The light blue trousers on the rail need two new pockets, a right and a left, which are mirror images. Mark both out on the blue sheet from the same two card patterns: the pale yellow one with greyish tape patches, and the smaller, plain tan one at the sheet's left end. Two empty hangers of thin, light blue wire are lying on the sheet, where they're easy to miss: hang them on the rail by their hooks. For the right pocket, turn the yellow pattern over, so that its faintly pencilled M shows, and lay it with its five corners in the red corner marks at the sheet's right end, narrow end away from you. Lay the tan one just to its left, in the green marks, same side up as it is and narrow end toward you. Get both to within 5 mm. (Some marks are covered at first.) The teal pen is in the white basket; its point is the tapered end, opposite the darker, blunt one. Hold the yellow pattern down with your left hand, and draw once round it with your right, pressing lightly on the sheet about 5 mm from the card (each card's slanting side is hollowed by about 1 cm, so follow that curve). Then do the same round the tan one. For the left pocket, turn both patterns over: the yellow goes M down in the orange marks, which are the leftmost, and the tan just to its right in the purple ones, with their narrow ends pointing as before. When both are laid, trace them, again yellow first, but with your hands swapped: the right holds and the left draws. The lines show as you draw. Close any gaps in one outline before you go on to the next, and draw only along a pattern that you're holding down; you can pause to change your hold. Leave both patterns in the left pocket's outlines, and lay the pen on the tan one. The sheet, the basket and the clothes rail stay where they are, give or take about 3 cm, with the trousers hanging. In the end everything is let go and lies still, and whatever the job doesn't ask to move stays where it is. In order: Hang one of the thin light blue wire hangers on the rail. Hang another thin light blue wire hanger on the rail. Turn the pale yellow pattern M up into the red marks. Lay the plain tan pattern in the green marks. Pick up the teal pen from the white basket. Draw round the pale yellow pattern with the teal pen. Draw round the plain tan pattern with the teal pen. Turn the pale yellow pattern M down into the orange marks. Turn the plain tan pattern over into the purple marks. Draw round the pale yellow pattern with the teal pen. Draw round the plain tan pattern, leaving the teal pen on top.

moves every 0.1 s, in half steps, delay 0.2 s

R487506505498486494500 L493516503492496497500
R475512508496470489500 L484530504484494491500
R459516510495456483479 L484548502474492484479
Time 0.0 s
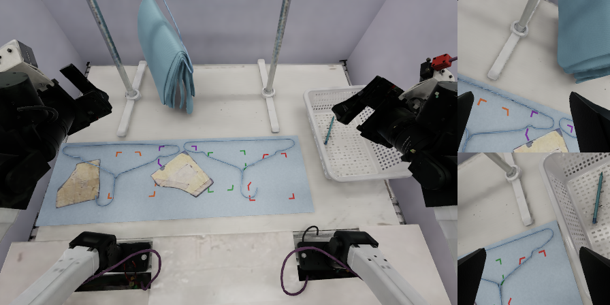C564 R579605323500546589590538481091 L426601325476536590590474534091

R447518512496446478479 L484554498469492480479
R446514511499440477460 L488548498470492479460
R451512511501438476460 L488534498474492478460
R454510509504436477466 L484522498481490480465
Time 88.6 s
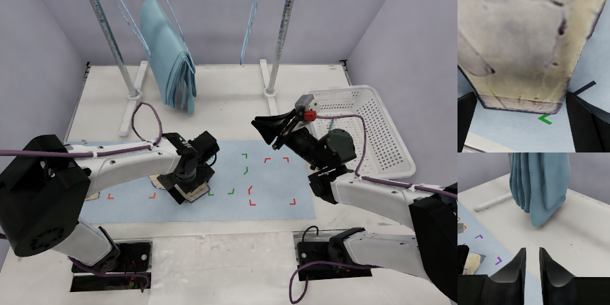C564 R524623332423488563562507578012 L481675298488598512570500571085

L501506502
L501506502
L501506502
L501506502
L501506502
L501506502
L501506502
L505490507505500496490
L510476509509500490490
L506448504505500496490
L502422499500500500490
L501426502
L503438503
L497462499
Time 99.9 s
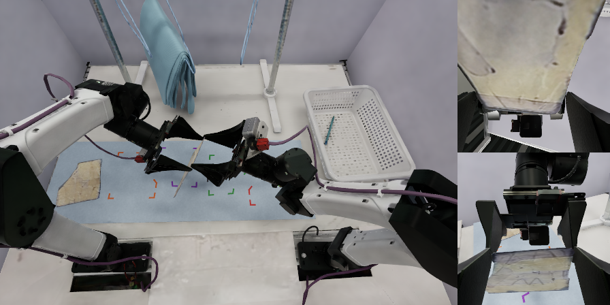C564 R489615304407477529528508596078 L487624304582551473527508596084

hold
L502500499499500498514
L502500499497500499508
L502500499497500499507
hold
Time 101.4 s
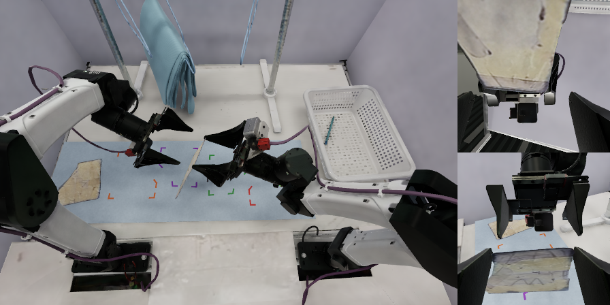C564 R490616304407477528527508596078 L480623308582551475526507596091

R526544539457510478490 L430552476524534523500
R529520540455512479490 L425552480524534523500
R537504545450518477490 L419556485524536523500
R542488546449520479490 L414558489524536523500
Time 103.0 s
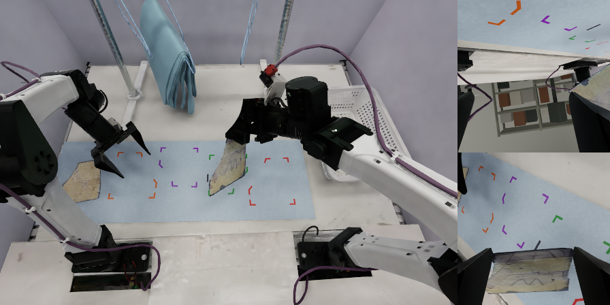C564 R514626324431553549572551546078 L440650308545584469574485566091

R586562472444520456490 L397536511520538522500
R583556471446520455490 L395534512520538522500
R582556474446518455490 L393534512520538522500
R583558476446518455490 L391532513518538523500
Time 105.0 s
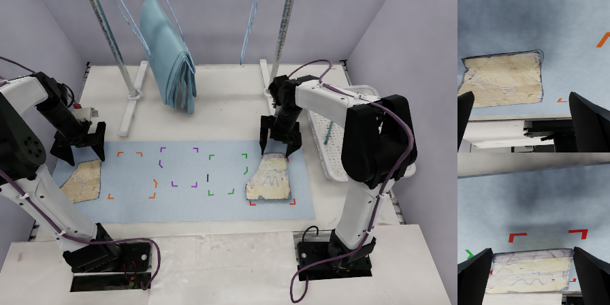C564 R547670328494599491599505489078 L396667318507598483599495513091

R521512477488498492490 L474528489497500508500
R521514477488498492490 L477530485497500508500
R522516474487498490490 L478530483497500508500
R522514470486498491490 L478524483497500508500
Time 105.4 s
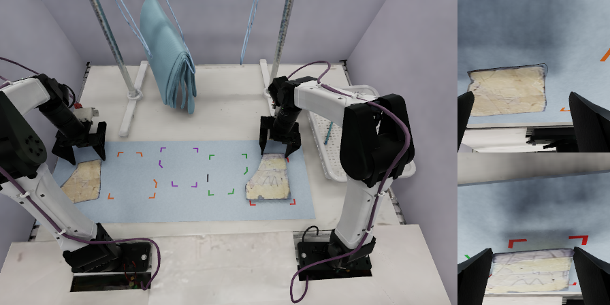C564 R547672329494599492599505489078 L394670320506599485599496513091

R524512467484498491490 L478518483497500508500
R525508464484498491490 L478512483495500509500
R524506463484498491490 L478510483495500509500
R524506463483498490490 L479510480494500507500
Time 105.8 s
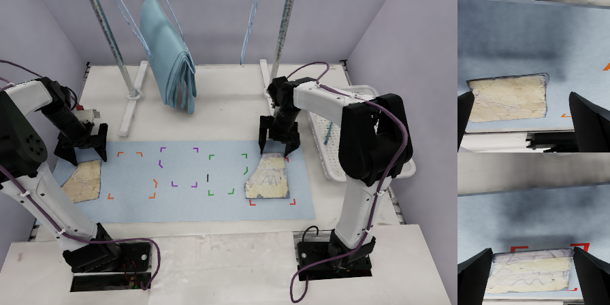C564 R547673330494600493599505489078 L394672321506599485599496513091

R526506462483498490490 L480510482494500507500
R523504465484498491490 L483508483496500506500
R520502469486498493490 L487506488
R513498478490498496490 L493502494
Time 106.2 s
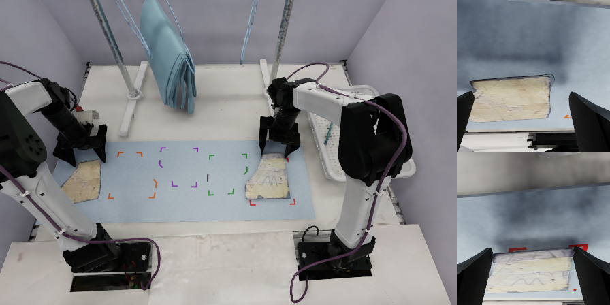C564 R548674329495600492599504489078 L393673319505599484599498513091

R507498486495500498490
R502498493
hold
hold
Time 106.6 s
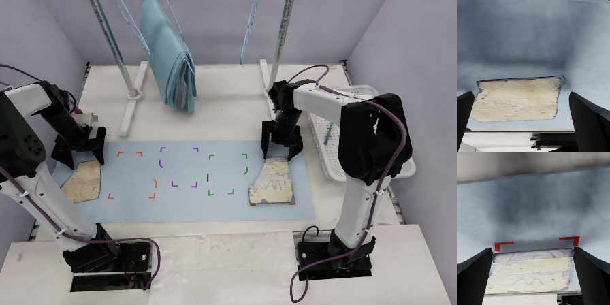C564 R550674326498599487599501489078 L391674318503599483599500513091

R498496505
R498496505
R498496505
R498496505
R498498505
R498496505
R498496505
R498498505
R497498503
R497498503
R497498503
R497498503
R497498503
R500498504
R500500504
R500500504
R501502504
R501502504
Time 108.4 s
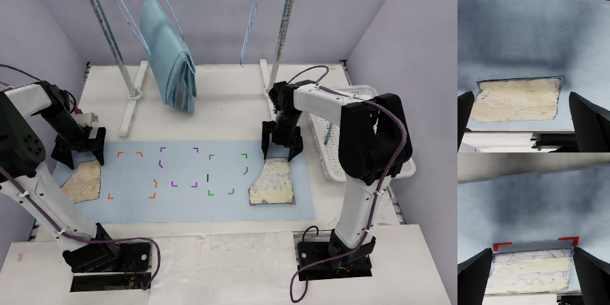C564 R550674326498599486599501489078 L391674318503599483599500513091

R501502504
hold
hold
hold
hold
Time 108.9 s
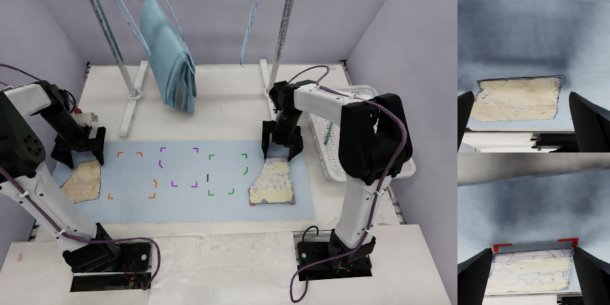C564 R550674326498599487599501489078 L391673318502599483599500513091

hold
R500500500500500500514 L499506498
R500500500500500500513 L499510498
R498500501500500500513 L499516496500502500500
L497518499
L494516502
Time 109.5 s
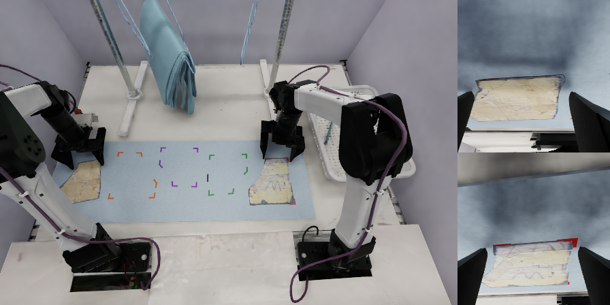C564 R550674326498599487599501489089 L392674317503598483599499513091

L494512507
L492510507
L494510507
L493508505
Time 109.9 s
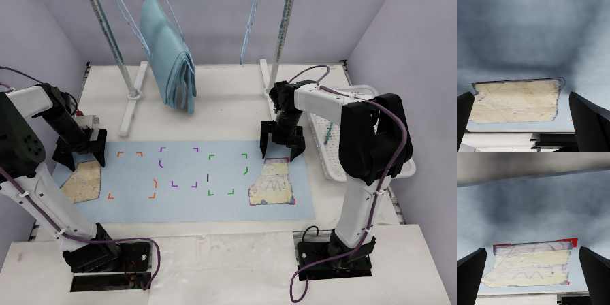C564 R550674326498599487599501489090 L392675317503598482599499513091

L495508504
L495508504
L497508503
L498506501
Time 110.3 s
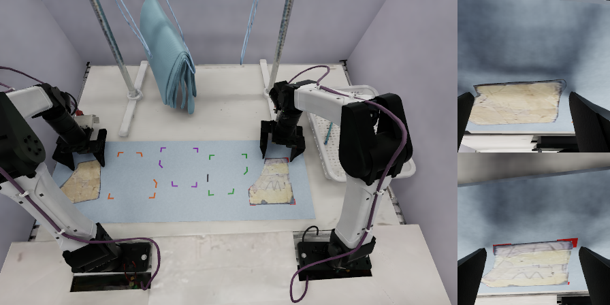C564 R550674326498599487599501489090 L392675317502599483599500512091

L498506501
L498506501
L498506501
L500506500
L499504498
L499504498
L499504498
L499504498
L500504500
L500504500
L500504500
L499504498497500499460
L499504498497500499460
L500504500500500500460
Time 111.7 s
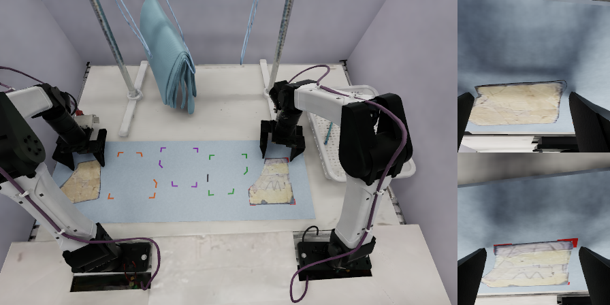C564 R550674326498599487599501489090 L391675317502599483599500512091

L500504500500500500460
L500504500500500500460
R498490507505500502500 L498490507504500500490
R496478512510500504500 L496476512510500503490
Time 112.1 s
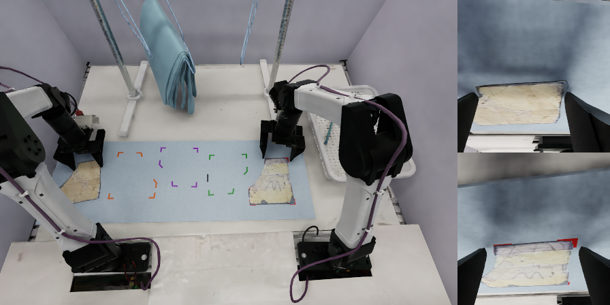C564 R550674326498599487599501489090 L391675317502599483599500511082

R500456504504500500500 L498450507504500500490
R502434499499500498500 L500424500498500501490
R503436497 L501426502
R503450492 L503434501
R507468484 L509452496
R506474487 L509458496
R504476494 L507458502
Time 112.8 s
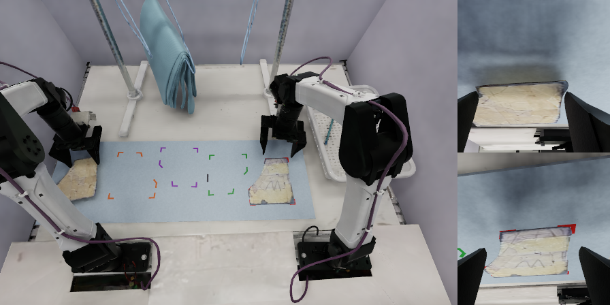C564 R550669327498599486599500489090 L390671318503598482599499511082

R503476497 L505460502
R504478499 L504462505
R502484499 L500472506
R502494499 L501486504
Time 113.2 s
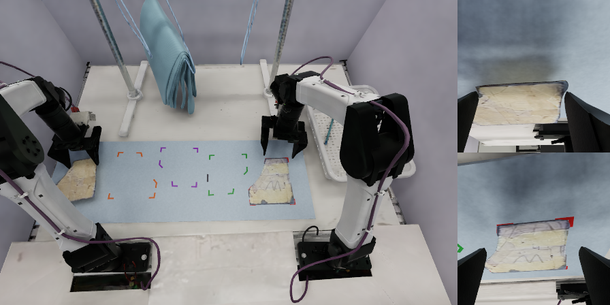C564 R550667327498599486599500489090 L391669317503598481599499511082

R501502497
R503506497 L504506499
R503506497 L503506501
R502506499 L503506501
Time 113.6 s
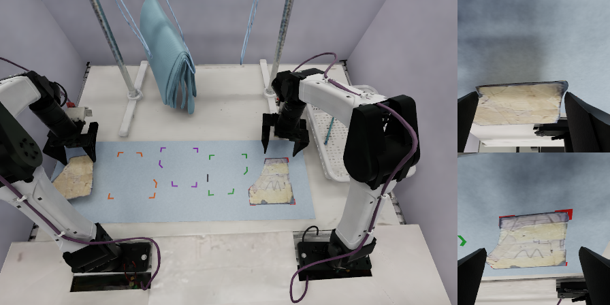C564 R550665327498599488599501489090 L391665317502599484599500511082

R501506497 L503508501
R501506497 L503506501
R501506497 L502506499
R501506497 L502506499
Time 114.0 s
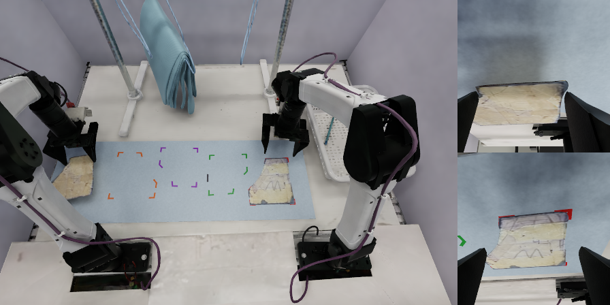C564 R550665327498599488599501489090 L391665317502599484599500512082

R501506497 L502506499
R501506497 L500506500
R501506497 L500506500
R501506497 L499506498
R500504500 L500506500
L499506498
L500506500
L500506500
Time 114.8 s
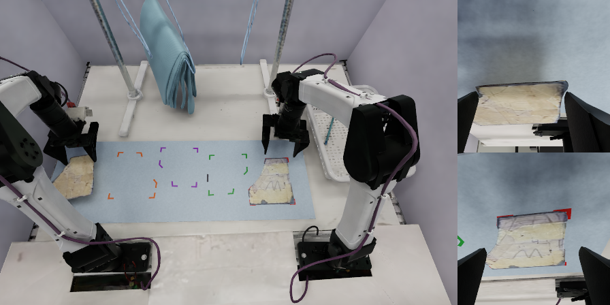C564 R551665326498599487599500489090 L391665318502599484599500512082

hold
hold
hold
hold
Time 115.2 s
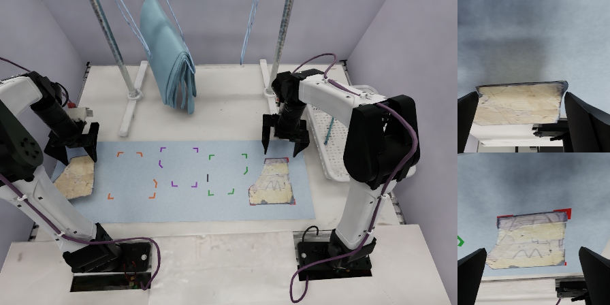C564 R551665326498599487599500489090 L391666318502599483599500512082

hold
R505494507504502500500 L519492499499516498490
R511484513506504500500 L539484502499534498490
R517474515508504499500 L553478505499548498490
R523466519512506497500 L557466508501558497490
R525458525514506499465 L552456507504562499460
R526448526517506500465 L547452505506562500460
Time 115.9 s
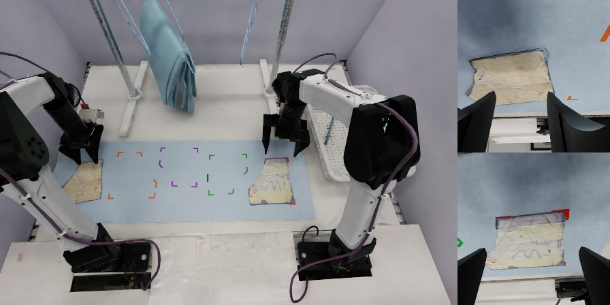C564 R551665327499599487599500488090 L397667318501598480600499498045

R524438529520506501460 L549456498504562499468
R500500500500500500472 L500500500500500500495
R500500500500500500478 L500500500500500500500
R497504497498500501490 L488504498500490500500
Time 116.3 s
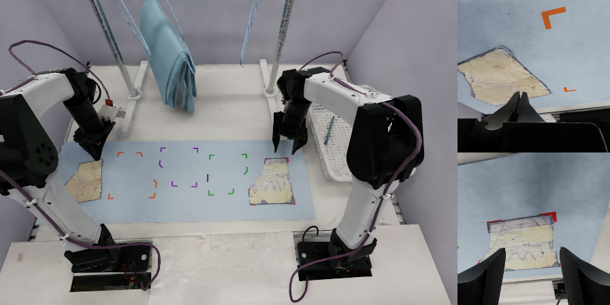C564 R555664328500599489599498485046 L406663320496598482596499471000

L495496504
L500492506
R499502496 L500492506
R514478507506502500500 L494492507506494500540
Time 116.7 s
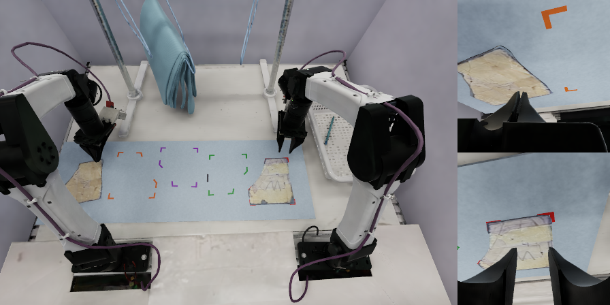C564 R555664329500599490599498485030 L405665319496598480596499473000

R528454517512506497500 L488492507511490500540
R541430527520510496500 L481494507513484499540
R557410535526512494500 L477494511517480500540
R566394543532512494500 L474494510519474499540
R570386546536510492500 L477492513521474498537
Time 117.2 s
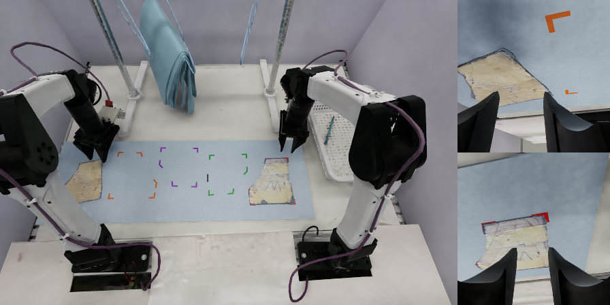C564 R558663329501600490598497483030 L404665320495598482597500475047

R554408533528506493500 L485488512518480497515
R557426535528504493500 L486486514518480497508
R563436544528504493500 L485484510518480497500
R576436556532506494500 L480484510520478496500
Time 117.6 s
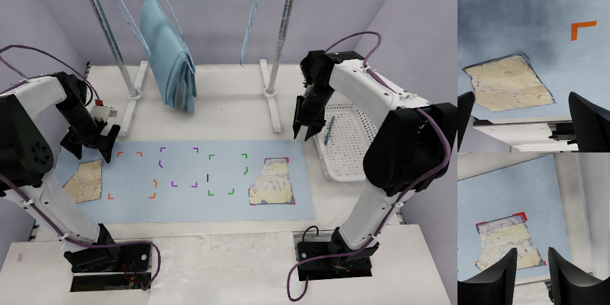C564 R566653335504600502597497476030 L401666320496599486599502485090

R564436552532506494500 L483484507518482497500
R566444558535506495500 L484482508518482497500
R566452562536504492500 L485484510516482498500
R576454573538506493500 L482484509518482497500
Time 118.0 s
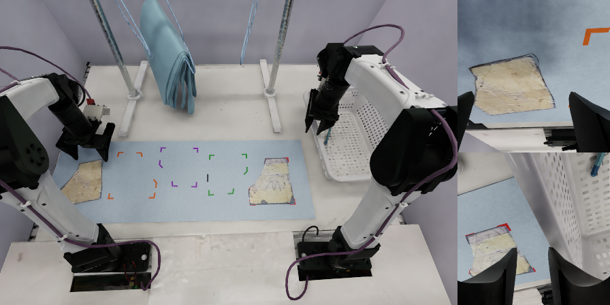C564 R575650339506600507596496472030 L398666321498600491600502493090

R567454566536506492500 L484486508516484498500
R571454566536506492500 L484484508516482498500
R574460567535506490500 L485484510518482497500
R584462572538508492500 L480484510519480499500
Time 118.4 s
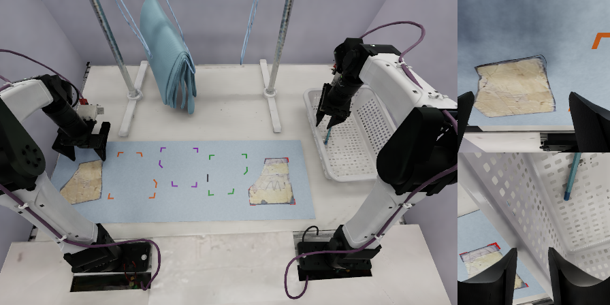C564 R584649344508599514595497468030 L396666321498600493600502499090

R570462563531508492500 L484484508517484500500
R573468564531508492500 L483490507516486498500
R573472566531508492500 L485496506514488499500
R570480563529506493500 L486498503514488499500
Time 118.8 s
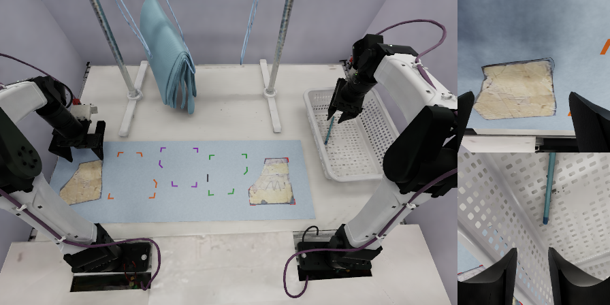C564 R595648350511597523593498463030 L394667321498600497600502506090

R554510556526506494500 L487518505513490499500
R533536550522504496500 L492534507513494499500
R511556532514500497500 L494528511513496499500
R504566511506500498500 L494516513510496498500
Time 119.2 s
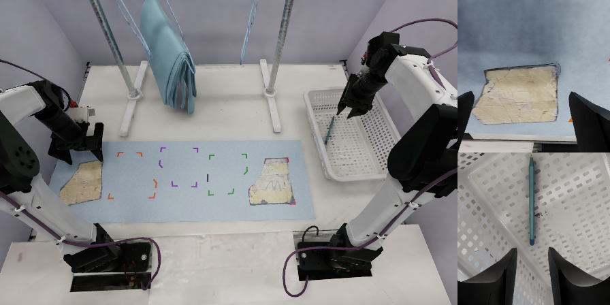C564 R603648355515594531591499459030 L392669320499600498599502510090

R502558506502500499500 L493504516510496498500
R502538510 L494502513507496497500
R505528517507500497500 L495500509507496497500
R503524518507500497500 L497500508506496498500
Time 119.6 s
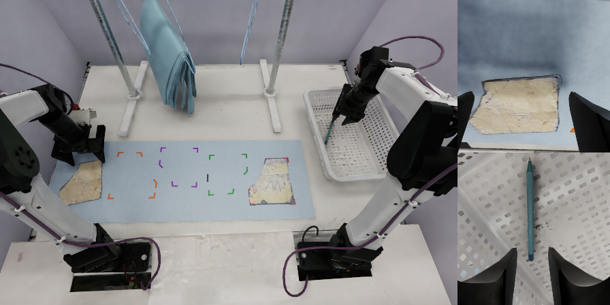C564 R603658354514594529591499459030 L392672320498600500599502510090

R505524517507500497500 L496500506506496498500
R506524515507500497500 L497500503
R506522515507500497500
R507520517507500497500
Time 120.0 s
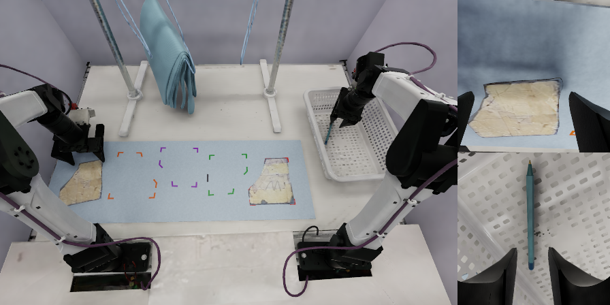C564 R603662354514594530591499459030 L392672321499600502599501512090

R505518517507500497500
R506518515507500497500
R505512513506500498500
R505506513506500498500
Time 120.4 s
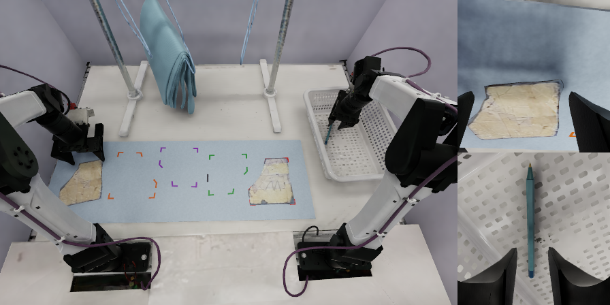C564 R603666355515594530591499459030 L392672322499600503599500512090

R503502514506500498500
R503500514507500497500
R505498513507500497500
R504498511506500498500
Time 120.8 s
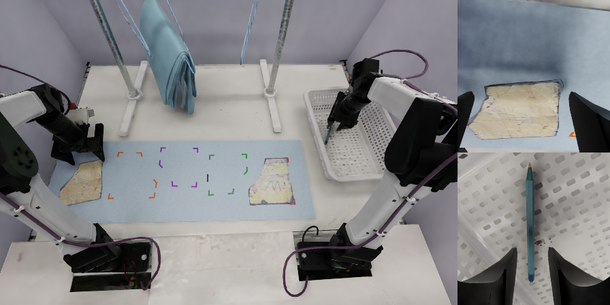C564 R603667355515594530591499459030 L392672321499600503599500512090

R503498507
R502498506
hold
hold
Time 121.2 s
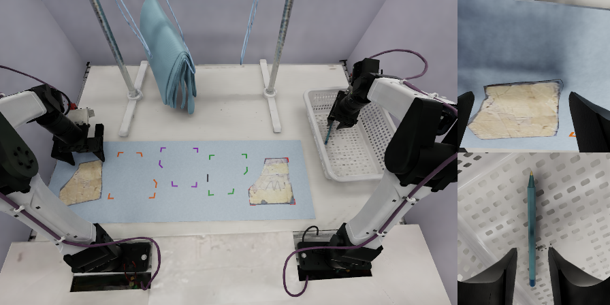C564 R604667356515593532591500458030 L392672321499600503599500512090

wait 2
L499504498
L499510498
L499510498
L497512499500500500500
L496516501
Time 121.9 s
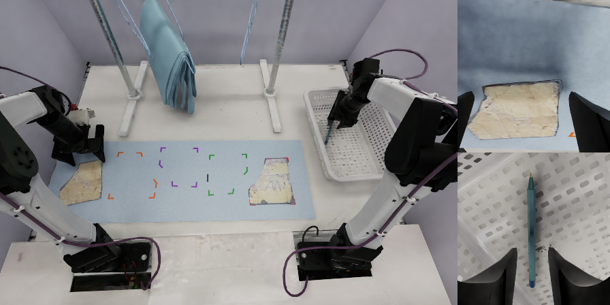C564 R604667356515593532591499458030 L392673321500600503599500512090

L496516500
L496514500
L496510500
L496508501
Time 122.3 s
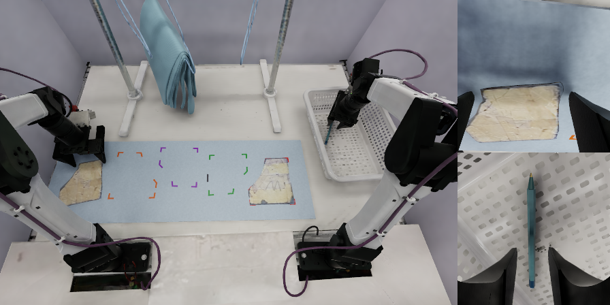C564 R604667356515593532591499459030 L392674321499600503599500512090

L496508501
L496508500
L496508500
L497508499
L500506500
hold
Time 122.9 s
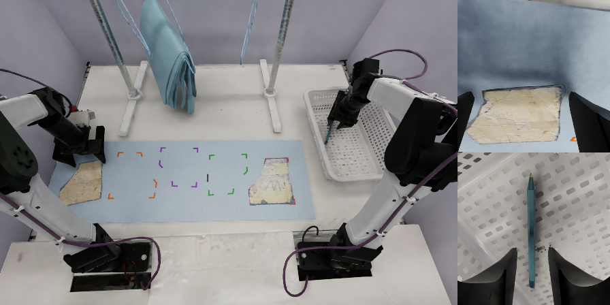C564 R604667356515593532591499459030 L392675321499600503599500513090

hold
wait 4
L500502500498500501460
L500502500498500501460
L498502501498500501460
